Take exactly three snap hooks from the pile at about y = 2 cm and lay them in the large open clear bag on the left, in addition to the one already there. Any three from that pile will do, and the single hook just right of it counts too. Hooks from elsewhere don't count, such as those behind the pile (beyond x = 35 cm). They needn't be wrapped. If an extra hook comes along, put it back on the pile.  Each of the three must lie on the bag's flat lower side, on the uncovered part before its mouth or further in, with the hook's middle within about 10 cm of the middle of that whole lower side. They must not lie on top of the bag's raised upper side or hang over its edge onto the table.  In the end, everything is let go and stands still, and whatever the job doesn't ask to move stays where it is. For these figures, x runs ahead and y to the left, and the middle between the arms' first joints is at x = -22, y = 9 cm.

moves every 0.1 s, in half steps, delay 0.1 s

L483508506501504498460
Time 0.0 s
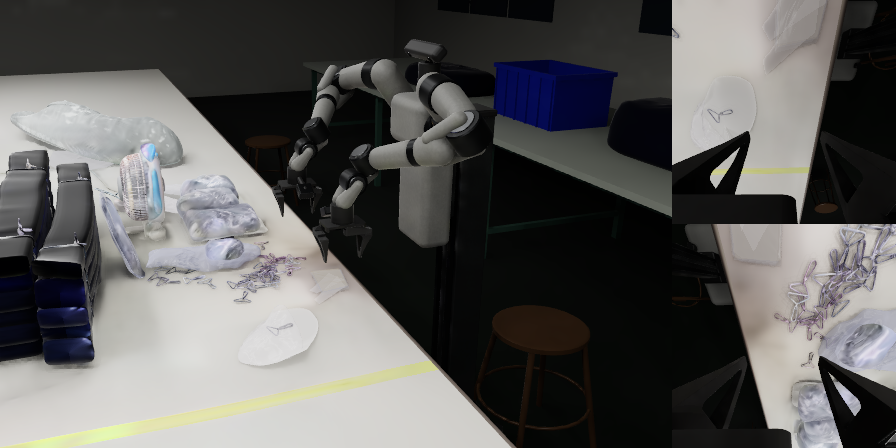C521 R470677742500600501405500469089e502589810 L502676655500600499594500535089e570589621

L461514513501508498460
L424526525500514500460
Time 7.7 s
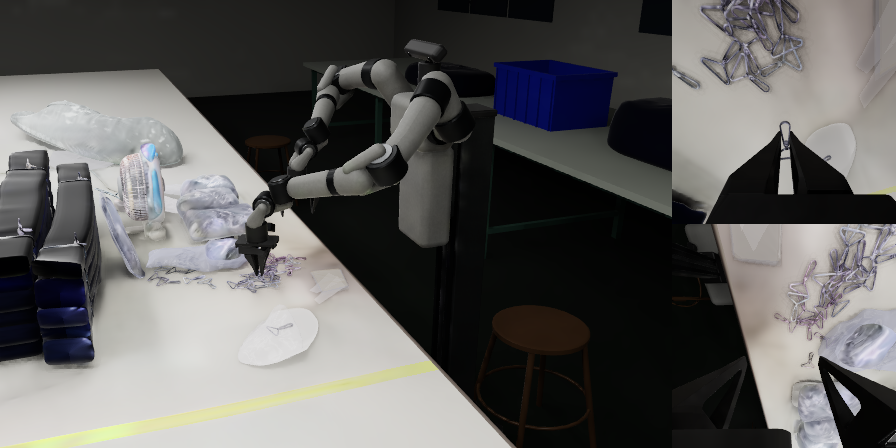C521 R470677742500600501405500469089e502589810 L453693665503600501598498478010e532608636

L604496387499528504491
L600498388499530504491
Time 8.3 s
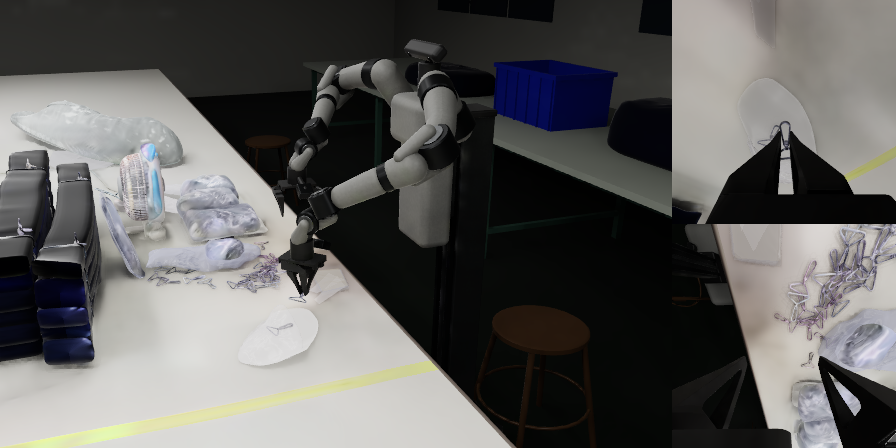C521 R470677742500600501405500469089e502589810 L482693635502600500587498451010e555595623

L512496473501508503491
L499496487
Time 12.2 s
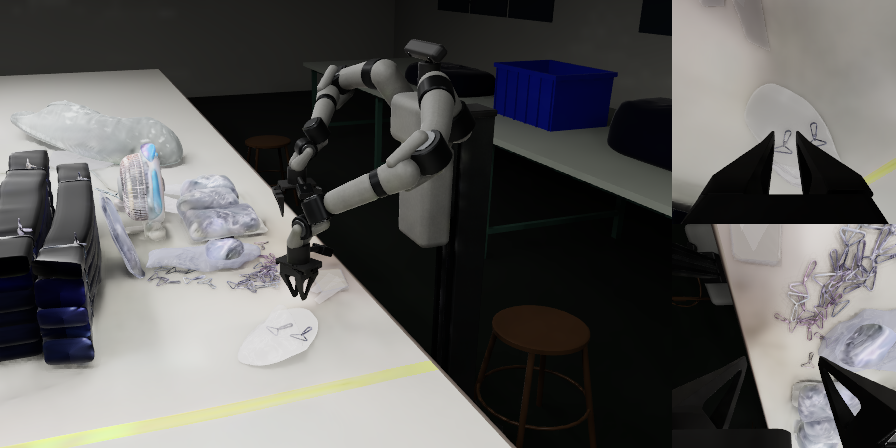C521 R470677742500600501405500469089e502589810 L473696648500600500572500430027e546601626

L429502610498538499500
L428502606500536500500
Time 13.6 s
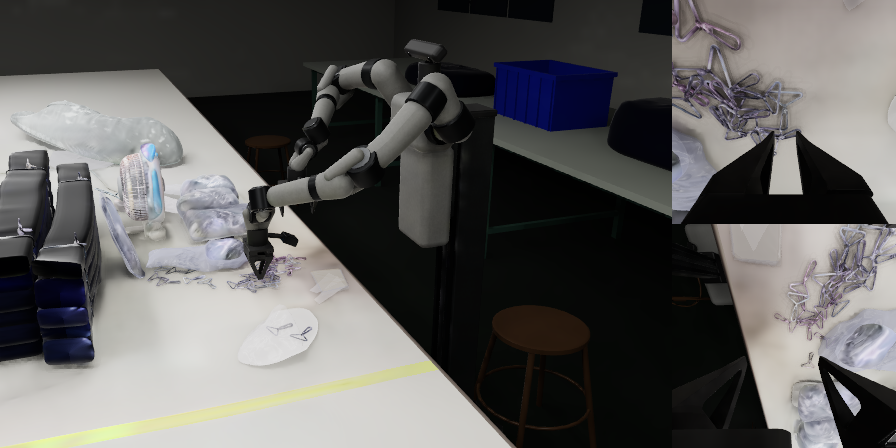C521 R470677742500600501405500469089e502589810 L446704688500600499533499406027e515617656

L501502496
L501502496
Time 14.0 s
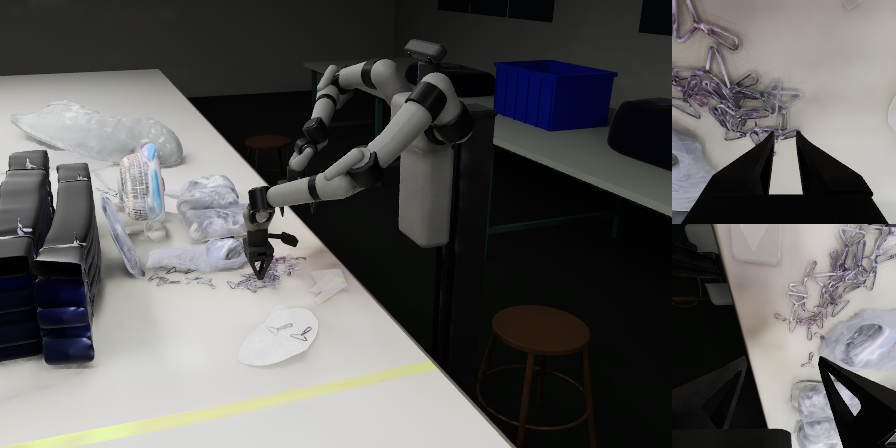C521 R470677742500600501405500469089e502589810 L446704688500600499533499406027e515617657

L499512502500504500500
L498524506500506500500
L500530511
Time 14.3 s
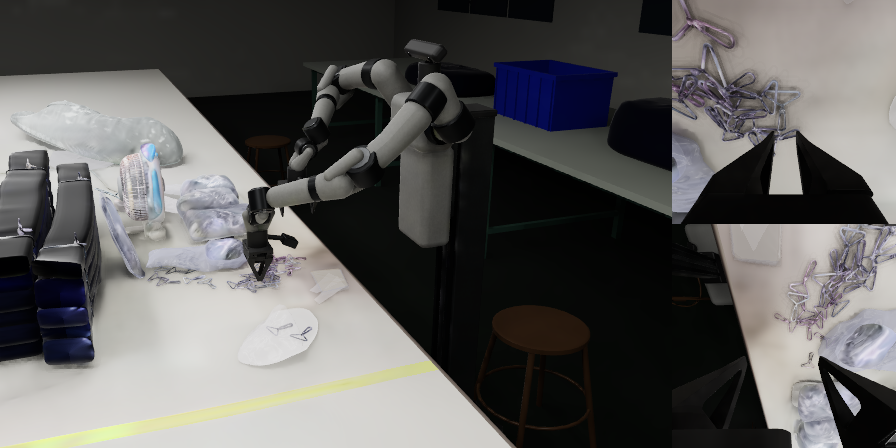C521 R470677742500600501405500469089e502589810 L445706687500600499531499405027e515617658

L501526513
L499518508
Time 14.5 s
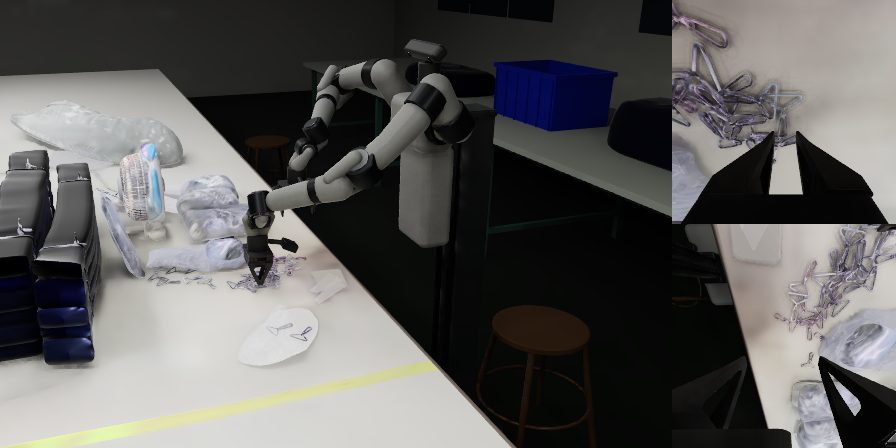C521 R470677742500600501405500469089e502589810 L445709688500600499531499405027e514619660

L500516504
L500512504
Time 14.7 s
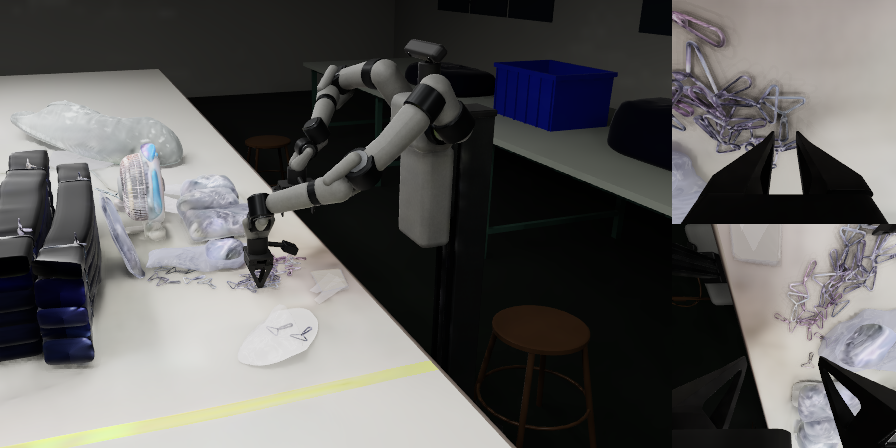C521 R470677742500600501405500469089e502589810 L445711688500600499531499405027e514619660

L500510504
L499504504
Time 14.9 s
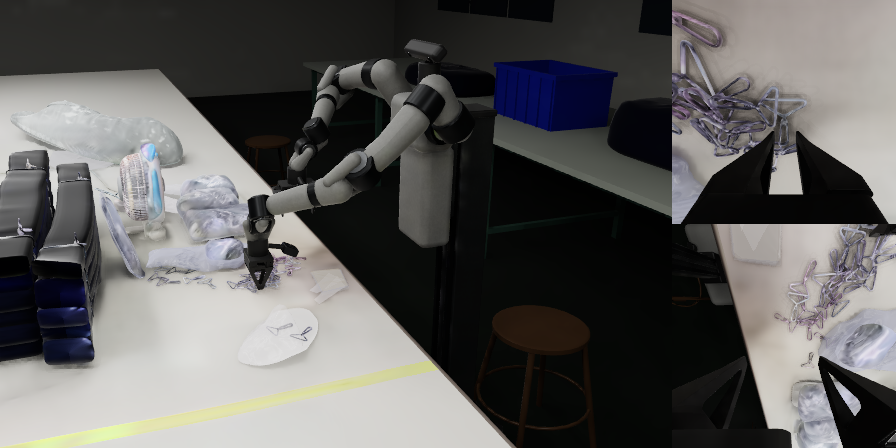C521 R470677742500600501405500469089e502589810 L446712688500600499531499405027e514620661

L499502504
L500502506500502500473
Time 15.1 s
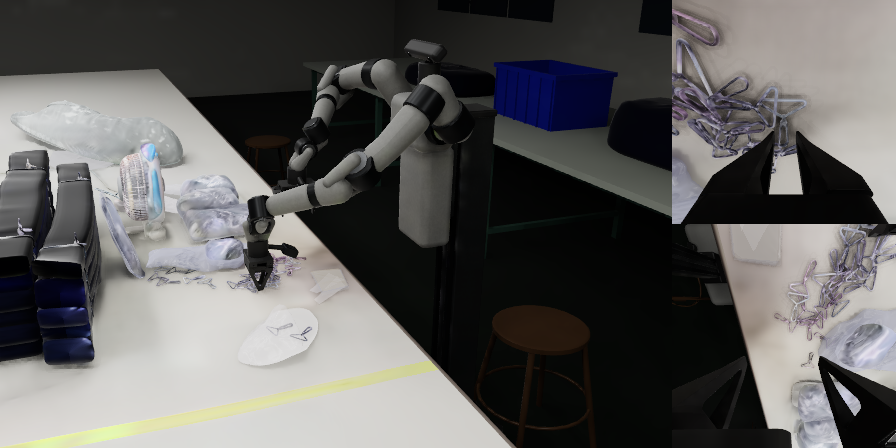C521 R470677742500600501405500469089e502589810 L445712688500600499531499405027e514620661

L500500504501502498473
L501500503501500498486
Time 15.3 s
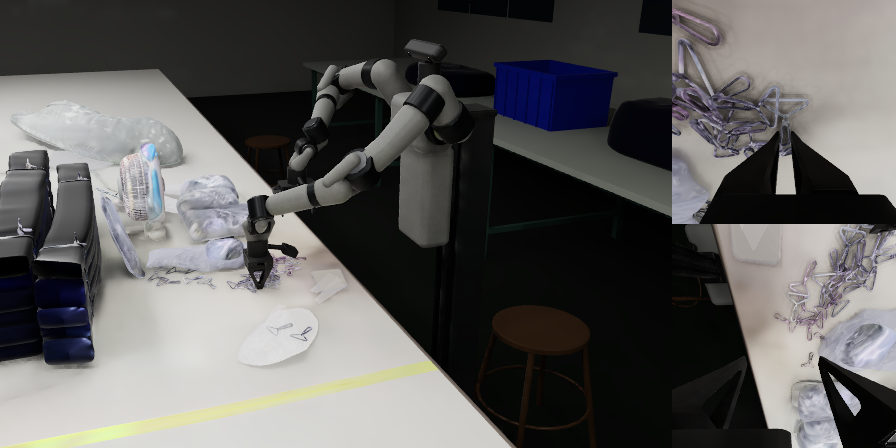C521 R470677742500600501405500469089e502589810 L445712689500600499530499405013e513620662

L499500502500500500488
L499500502500500500488
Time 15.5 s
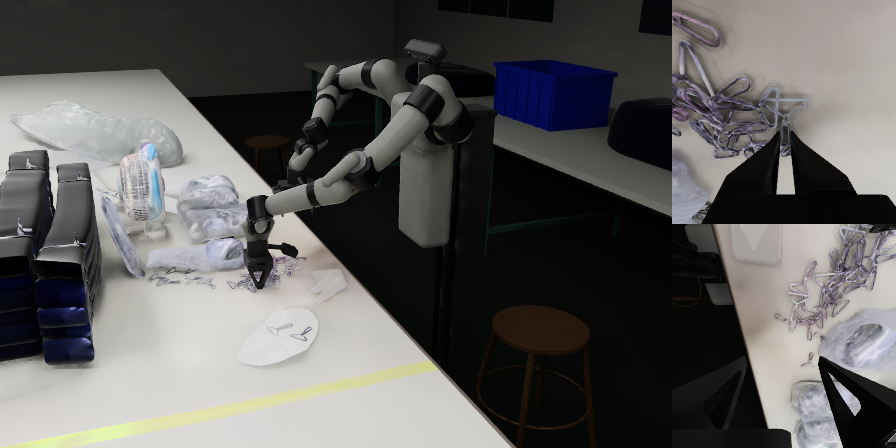C521 R470677742500600501405500469089e502589810 L445712689501600499530499405013e513620662

L499500502500500500488
L501496503
L501492503
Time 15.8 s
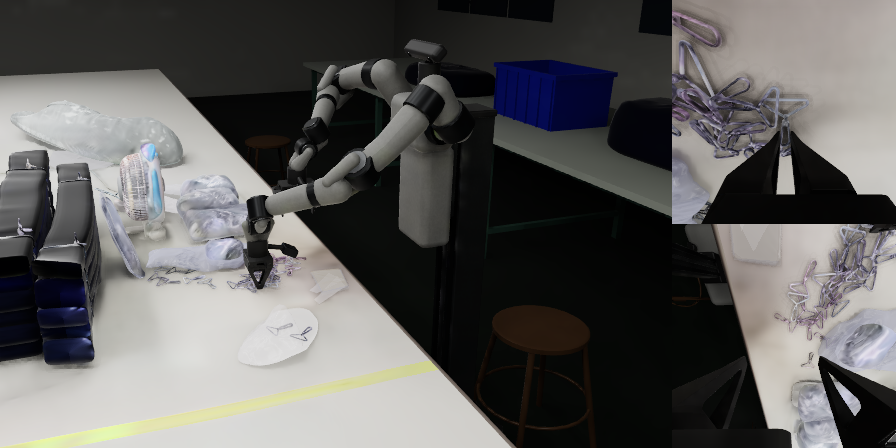C521 R470677742500600501405500469089e502589810 L445712689501600500530500405013e513620662

L498484499
L499480491
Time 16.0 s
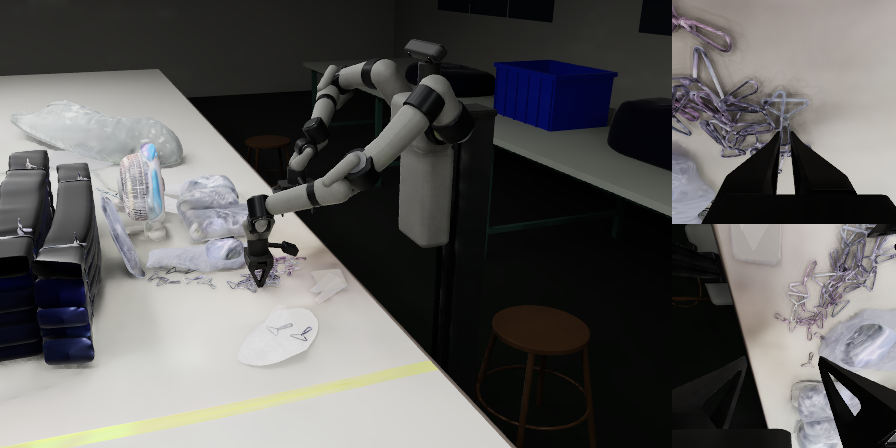C521 R470677742500600501405500469089e502589810 L446711690501600501530501405013e514620661

L497464490
L499450491
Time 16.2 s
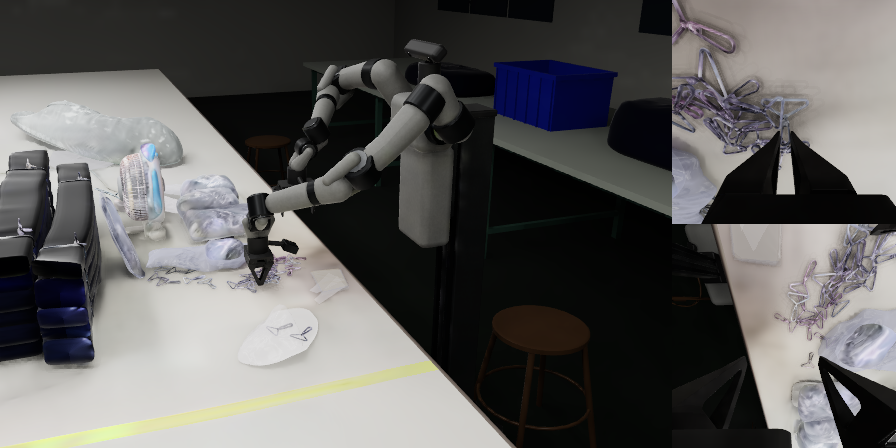C521 R470677742500600501405500469089e502589810 L446708690501600501530501405013e514618660

L497438490
L496434488
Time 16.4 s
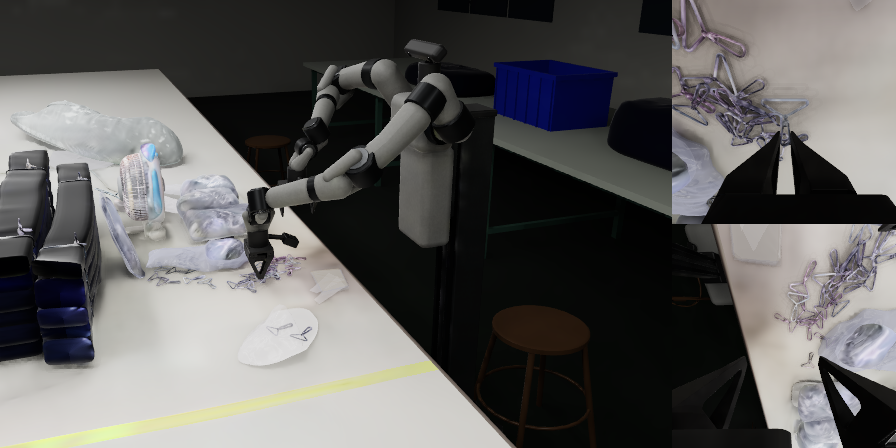C521 R470677742500600501405500469089e502589810 L446702691501600502530501405013e515616657

L497460486
L499486487
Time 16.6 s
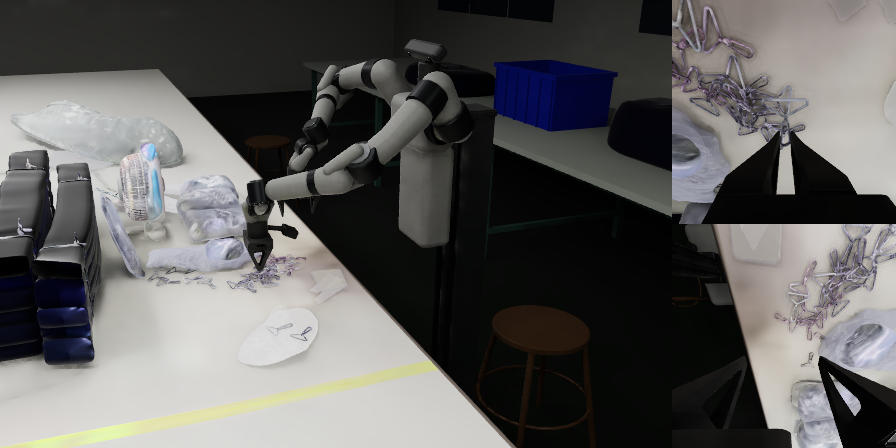C521 R470677742500600501405500469089e502589810 L445697690500600501530501404013e515613656

L502502490
L503502493
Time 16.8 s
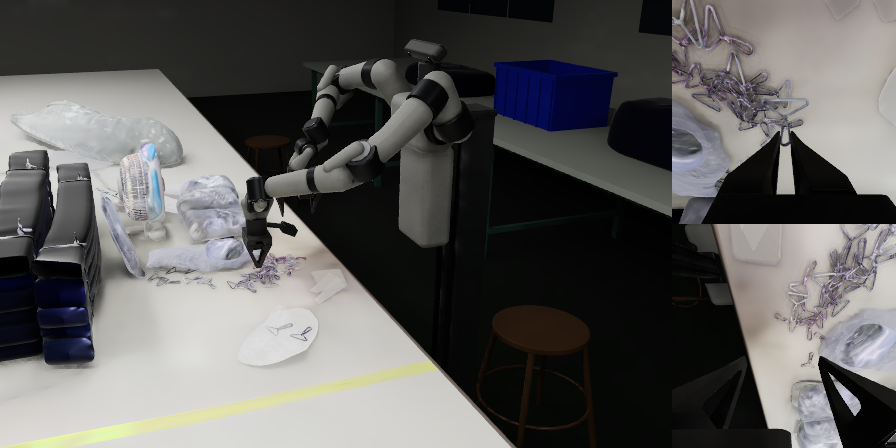C521 R470677742500600501405500469089e502589810 L445697690500600501530501405013e515613655

L502502494
L502502494
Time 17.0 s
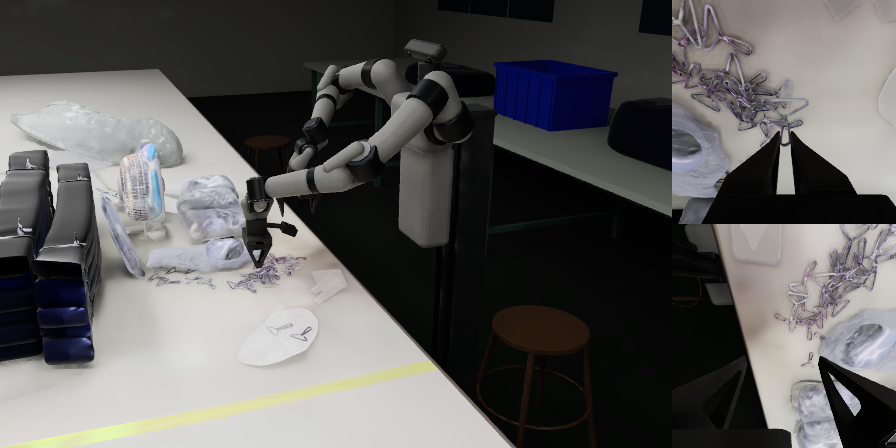C521 R470677742500600501405500469089e502589810 L445697690500600501530501405013e515613655

L501500496
hold
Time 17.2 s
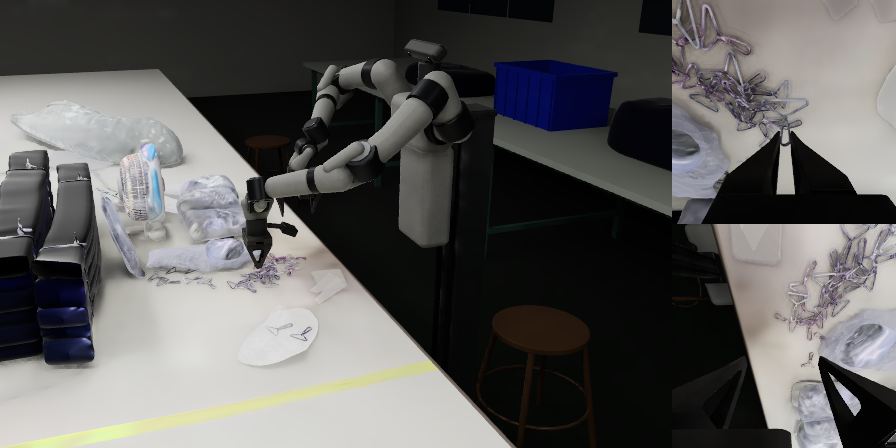C521 R470677742500600501405500469089e502589810 L445697689500600500530500405013e515613655

hold
hold
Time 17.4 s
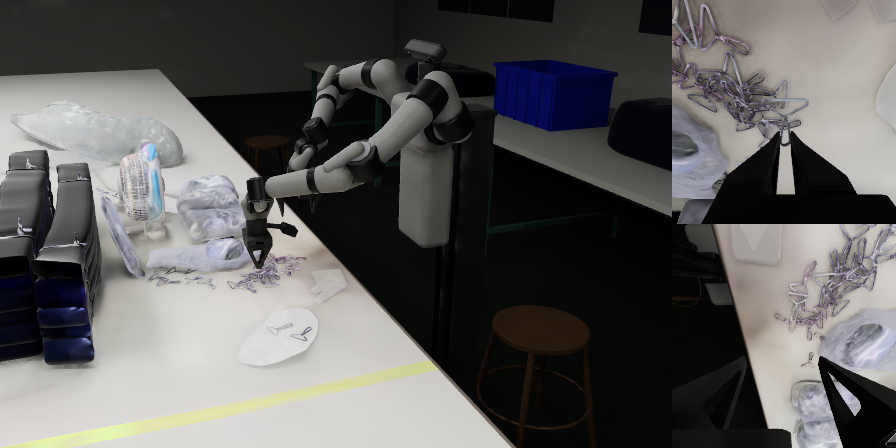C521 R470677742500600501405500469089e502589810 L445697689500600500530500405013e516613655

hold
L503498493500488500490
L507496486500478500490
L516492468500460500490
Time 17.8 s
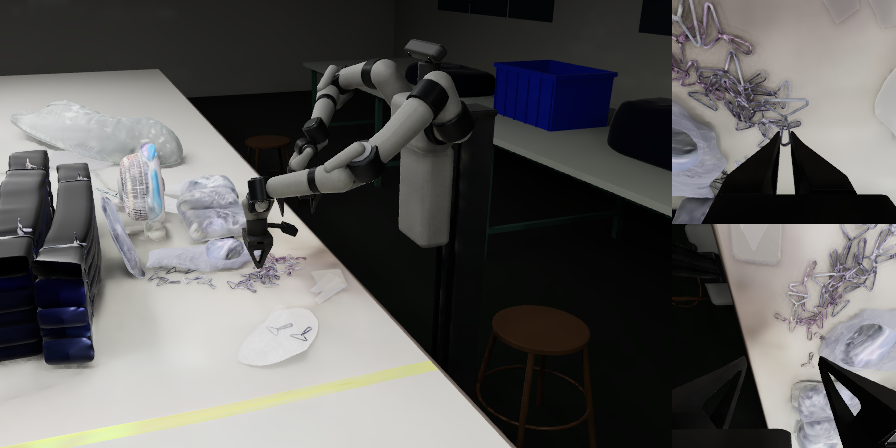C521 R470677742500600501405500469089e502589810 L446697689501600500537500407013e517613652

L522488457500446500490
L527486446498436499490
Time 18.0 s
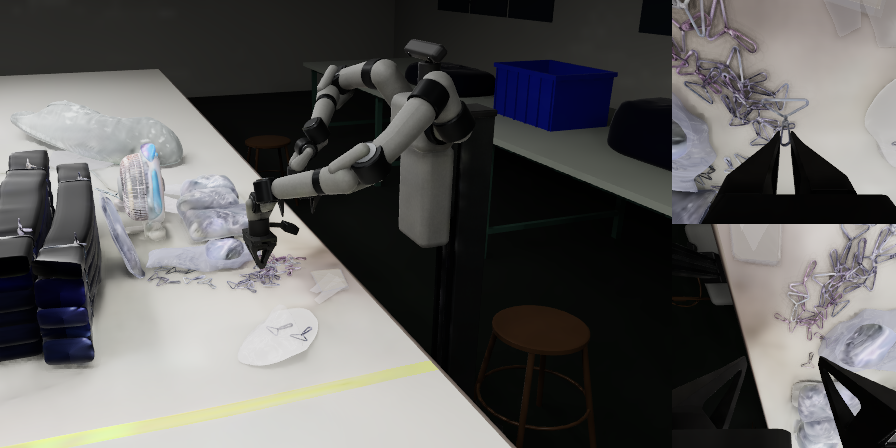C521 R470677742500600501405500469089e502589810 L448696686501600501554501416013e521612647

L528486442498432499490
L527488444498432499490
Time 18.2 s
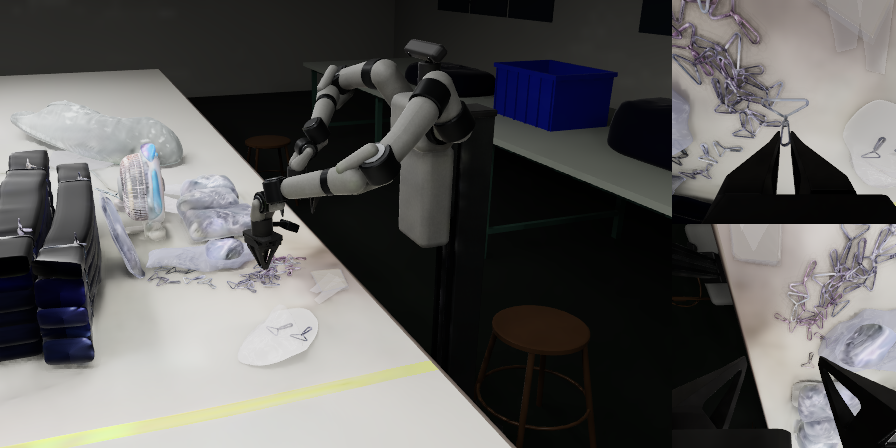C521 R470677742500600501405500469089e502589810 L451694681501600501573500432013e526611642

L527490444498432499490
L529492447500432500490
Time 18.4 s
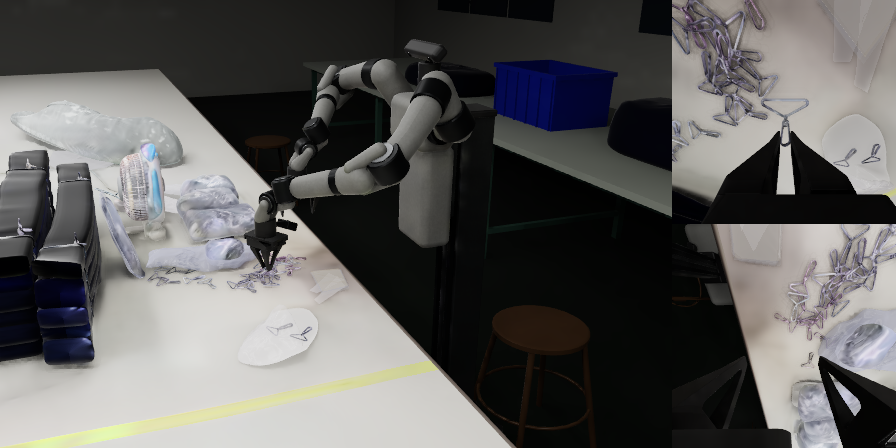C521 R470677742500600501405500469089e502589810 L454693676501600500588499452013e530609637

L530494449500432500490
L529498451499432502490
